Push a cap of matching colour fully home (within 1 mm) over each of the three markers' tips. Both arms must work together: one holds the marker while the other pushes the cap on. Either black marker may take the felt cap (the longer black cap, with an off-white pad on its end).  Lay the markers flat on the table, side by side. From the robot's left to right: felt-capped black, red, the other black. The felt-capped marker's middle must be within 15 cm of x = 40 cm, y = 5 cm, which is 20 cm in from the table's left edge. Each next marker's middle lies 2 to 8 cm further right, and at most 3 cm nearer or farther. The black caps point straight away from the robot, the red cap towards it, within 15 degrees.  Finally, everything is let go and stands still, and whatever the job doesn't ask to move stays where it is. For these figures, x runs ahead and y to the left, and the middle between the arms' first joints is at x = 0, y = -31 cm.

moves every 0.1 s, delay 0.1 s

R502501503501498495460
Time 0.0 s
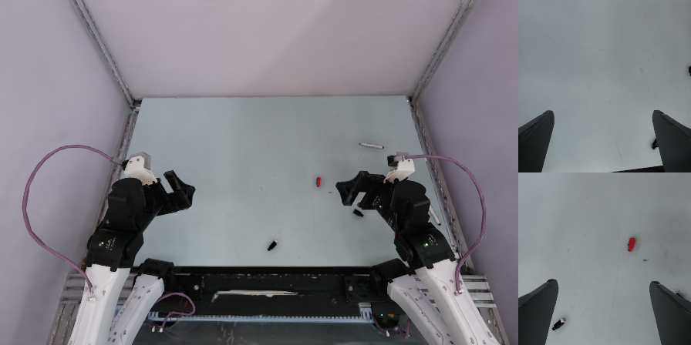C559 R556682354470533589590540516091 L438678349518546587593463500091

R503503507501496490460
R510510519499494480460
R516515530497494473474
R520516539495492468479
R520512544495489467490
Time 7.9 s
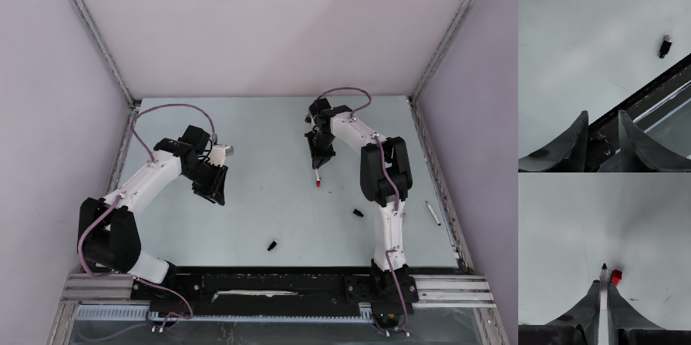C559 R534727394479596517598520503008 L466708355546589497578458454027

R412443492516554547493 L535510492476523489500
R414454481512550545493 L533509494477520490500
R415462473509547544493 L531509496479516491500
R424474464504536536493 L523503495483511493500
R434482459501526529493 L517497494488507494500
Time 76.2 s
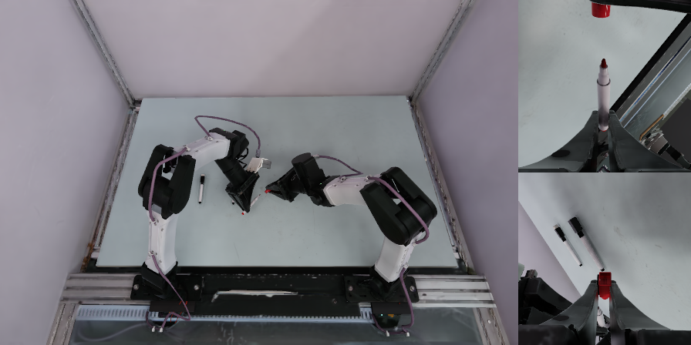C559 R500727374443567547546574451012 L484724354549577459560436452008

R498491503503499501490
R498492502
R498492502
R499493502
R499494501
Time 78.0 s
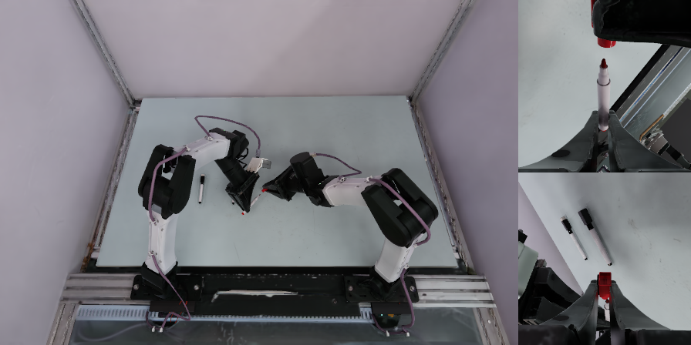C559 R497724374440564548547576455012 L484724354549577459560436452008

R499504498497500501490
R499505498497500501490
R500505498497501501490
R500505499
R501505499
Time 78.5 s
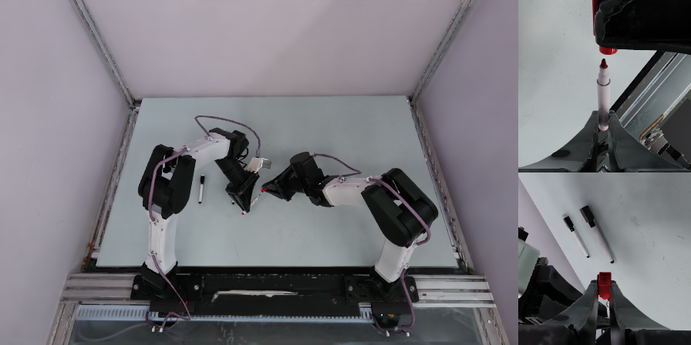C559 R497723373439564547545577454012 L484724354549577459560436452008

R501506499
R501504499
R501503499
hold
hold
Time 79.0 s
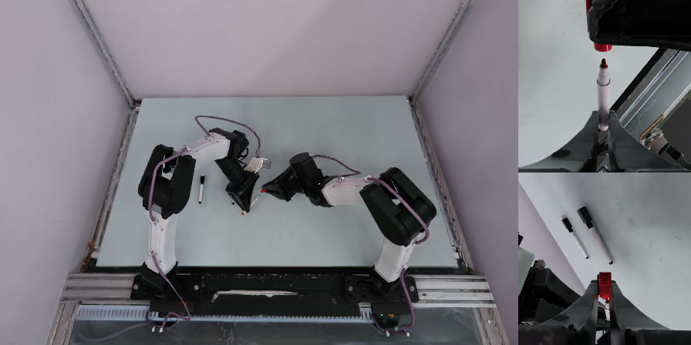C559 R497724373439565546545576453012 L484724354549577459560436452008

hold
hold
hold
R501501499
R501502499
R501502499
R501502499
hold
R501502499
R502502499
R502502499
R502502499
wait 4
R500499501
R500498501
R500498501
R499498501
R499498501
R499498501
R499498501
R499498501
R499498501
R499498501
R499498501
R499498501
R499498501
R499498501
R499498501
hold
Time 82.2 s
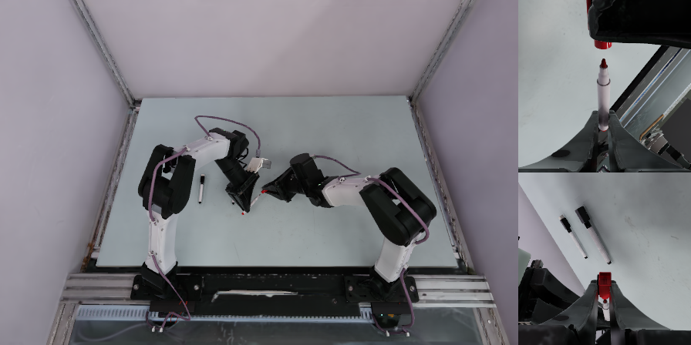C559 R497725373439565546545576453012 L484724354549577459560436452008

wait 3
R499500499
R498500498500499500490
R496500495500498500490
R493500493500497500490
R492499491500496500490
R491500491500496500490
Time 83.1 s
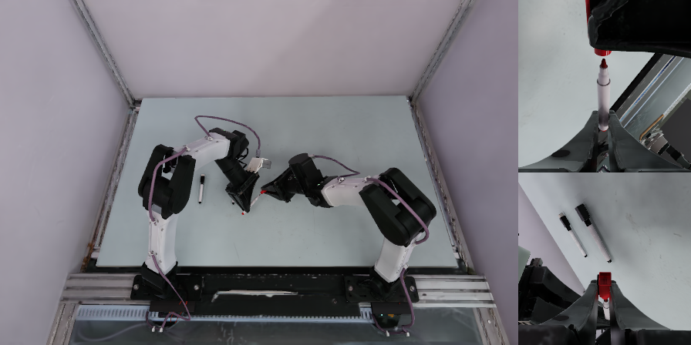C559 R496725372439565545546576453012 L484724354549577459560436452008

R491500490500496500490
R490500489500496500490
R490500488500496500490
R489500487500495500490
R489499487500495500490 L502500502
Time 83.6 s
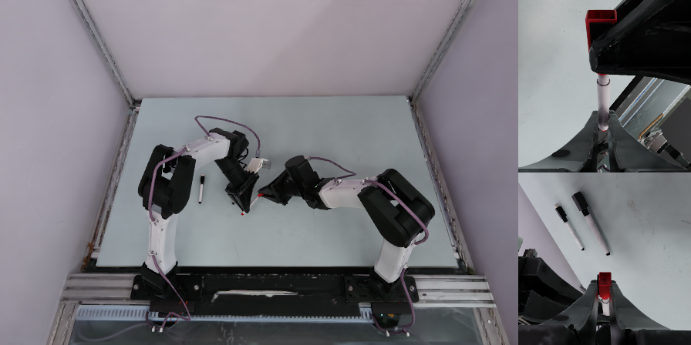C559 R493725369438565543548575455012 L483724354548577458561436453008

R489499487500495500490 L502500503
R491499489500496501490 L503500504
R492499490500496501490 L504500504
R493499491500496501490 L504500504
R493499491500496501490 L504500504
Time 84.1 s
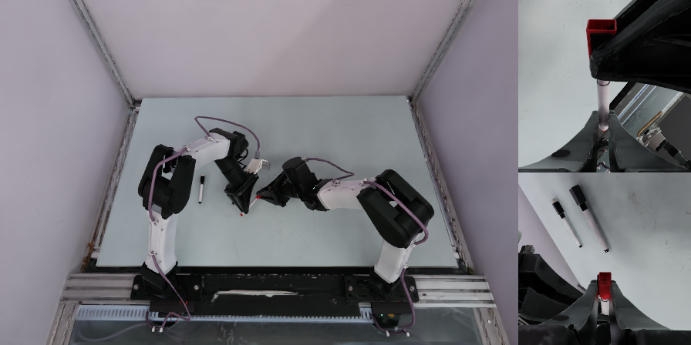C559 R492725368438566542549575455012 L483724353547577457561436453008

R493499491500496501490 L504500504
R493499491500496501490 L504500504
R493499492500496501490 L504500503
R495499493500497501490 L503500503
R497499495 L503500503
R497499495 L503500503
R497499496 L503500503
R497499496 L503500503
R497499496 L503500503
R497499496 L503500503
R497499496 L503500503
R497499496 L503500503
R497499496 L503500502
R497499496 L503500503
R497499496 L503500503
R497499496 L503500503
R498499496 L503500502
R499499499 L503500502
R501499501499500501490 L503500503
L503500502500500498519
L503500502500500498519
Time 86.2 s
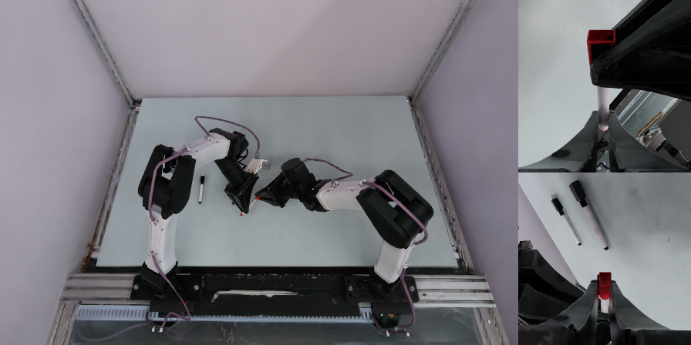C559 R491725367437566542550575456012 L483724353548577457561436453009

L502500502501500498517
R508501510501504499490 L493502495498500504500
R511501516502506499490 L488503490495500507500
R510501514502506499490 L488503490495500507500
R509501512502505499490 L488503490495500507500
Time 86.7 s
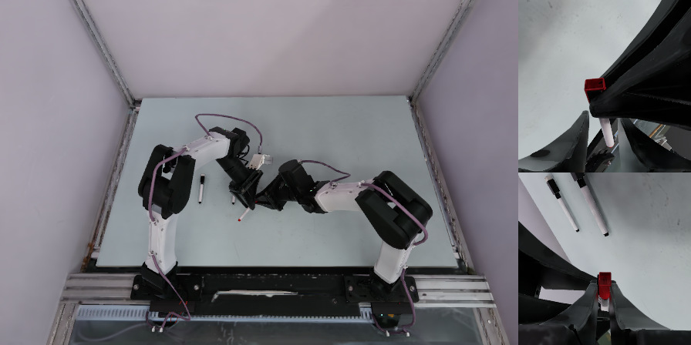C559 R489724364434565537550576458012 L487724357554575462556434450025

R507502509501504498490 L485500491495501507500
R505502505501503498490 L481496492495502507500
R503502503 L476489505501500504500
R502502502 L474481519508497500500
R503507494502493494490 L465473529518492496500
